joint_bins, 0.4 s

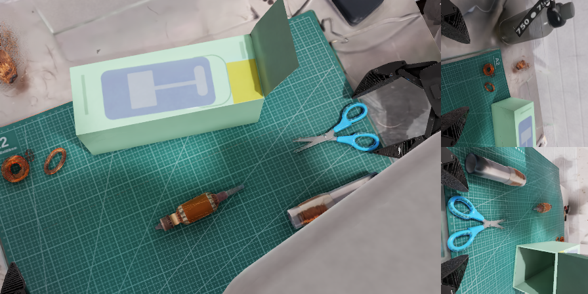R joints 9 -49 11 -84 -17 -20 73, 296 -226 21, 4 87 -49, 100 -4 0, 92. L joints 57 8 49 -160 27 48 -33, 266 341 184, 78 -21 -59, -27 -96 -1, 92. Camera 152 64 826, 23 -8 -97, -33 -94 0

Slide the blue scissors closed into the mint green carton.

126 130 129 132 130 125 129 255 128 128 128 128 128 128 128 255
